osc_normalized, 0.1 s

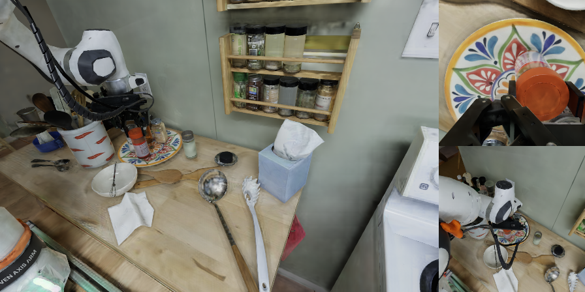R 455 93 115, 0 0 -100, -53 85 0, 56. Camera 32 -528 525, 68 43 -59, 48 -87 -8

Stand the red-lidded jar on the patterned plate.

[0.000, -0.003, 0.001, 0.000, -0.005, -0.001, 0.51]
